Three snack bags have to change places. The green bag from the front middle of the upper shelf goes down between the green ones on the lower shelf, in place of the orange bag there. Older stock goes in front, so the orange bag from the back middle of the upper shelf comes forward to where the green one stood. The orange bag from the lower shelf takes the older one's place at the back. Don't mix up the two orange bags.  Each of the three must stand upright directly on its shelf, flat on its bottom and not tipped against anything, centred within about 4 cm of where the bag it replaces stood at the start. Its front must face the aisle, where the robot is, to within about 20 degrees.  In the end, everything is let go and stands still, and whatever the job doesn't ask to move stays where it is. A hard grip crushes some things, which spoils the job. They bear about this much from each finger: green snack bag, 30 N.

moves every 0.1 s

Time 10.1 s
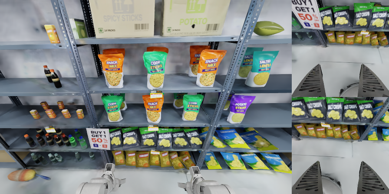C530 R565719345500588547600499501118e554611230 L448715351499586551600502500119e438611231 E500530

R499494498503497500500 L501485498503503500500 B500500502 E500502
R497488496506495500500 L502470495506505500500
R494481491509491500500 L504453489509508500500
R493477489511489501500 L506441485510511499500
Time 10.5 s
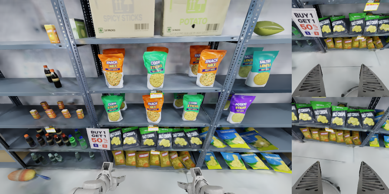C530 R563712344495583556600499510118e559609221 L449700350504580559600502492119e434608222 E500530

R494475487512488501500 L507435484511512499500
R494476486512488501500 L504435484512512499500
R494475485512488502500 L505435484512512498500
R494475486512488503500 L505436483512512497500
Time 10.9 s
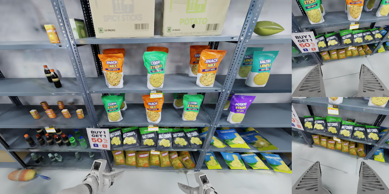C530 R561701341483571568597499526118e568604207 L451673346516568571597502476119e423598205 E500530

R494475486512488504500 L507435484511512496500
R494475486512488504500 L508436484511512496500
R493476486511488504500 L508435485511512496500
R493475487511488505500 L509436484511512496500
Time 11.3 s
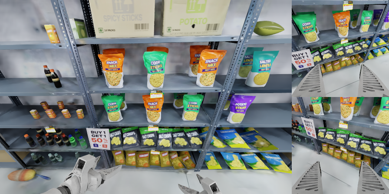C530 R558690337466557575591499541118e576600199 L454646341532555577592502461119e417586192 E500530

R494475488511488505500 L509435485511512495500
R494475488511488506500 L509435485510512494500
R494474489511489506500 L507435486510512493500
R494474489511489506500 L507434487510512493500
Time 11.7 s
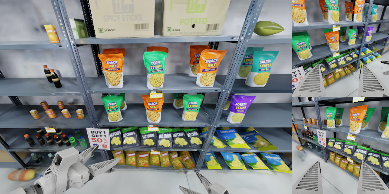C530 R555680333450541576583499556118e581598199 L457618335550539577584501446119e416577184 E500530

R494473489510488507500 L507434488510511493500
R495472492510488508500 L507433488510511493500
R495472494511488508500 L506433489510511492500
R496472494511488508500 L506432489510512491500
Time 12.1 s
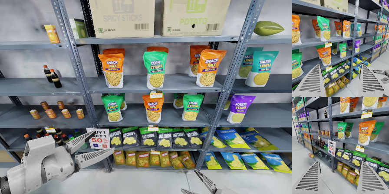C530 R552670329435526571574500567118e585600203 L459595331563525573576500434119e415575183 E500530

R495472494510488509500 L506433490510512491500
R494472493509488509500 L505433490509511491500
R495477496507491507500 L504446492507509493500
R496482498506493506500 L503458494505507495500e483496512
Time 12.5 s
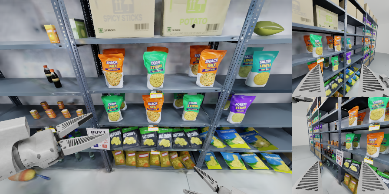C530 R550659325421508561562500579118e587604213 L462567326577506563564500423119e411577189 E500530

R497490499503496503500 L501478497503504497500e488494506
R500496501e508499503 L500494500
Re507497500
hold
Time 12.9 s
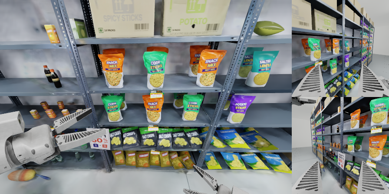C530 R550657325420506559560500580118e588604216 L462563326578504562562500421119e408576190 E500530

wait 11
B505500501
B510499501
B515499501
B519498501
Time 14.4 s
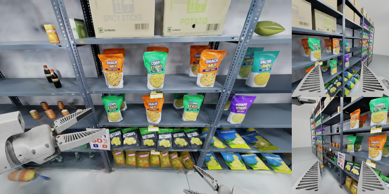C530 R550657325420506560560500580118e589604215 L462563326579504562562500421119e408576190 E500530

B521498501
B521497500
B521496500
B521496500
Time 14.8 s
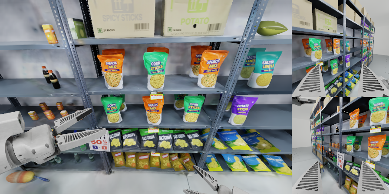C530 R548657324420506559560500580118e587603215 L460563325578504562562500422119e406576189 E500530

B521496501
B522496501
B522496500
B522496501
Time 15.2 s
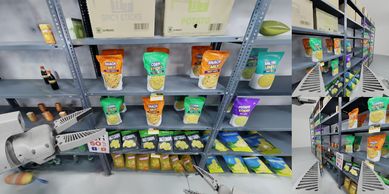C530 R543655327420506559559500580118e582602218 L455561327578504562562500422119e402574191 E500530

B522496501
B522495500
B521495500
B521495501
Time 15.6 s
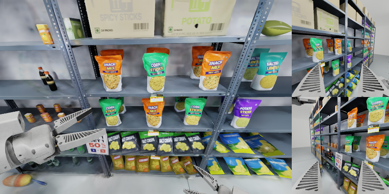C530 R548658324420506559559500581118e587604215 L460564324578504562562500422119e407576188 E500530

B521496500
B522496500
B522496501
B522496501
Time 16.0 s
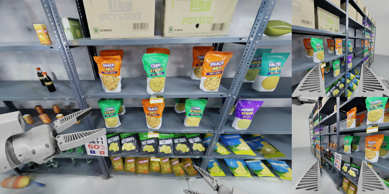C529 R548657326420506560560500580118e585603216 L460563328579504561561500421119e405575192 E500530

B522495501
B522495500
B521495500
B521496501
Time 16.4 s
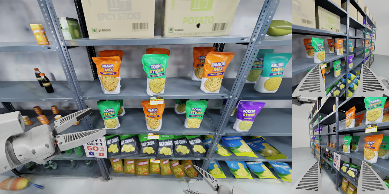C530 R550655328420506560560500580118e589601218 L462561329579504562562500421119e408573193 E500530

B521496501
B521496500
B522496500
B522496500
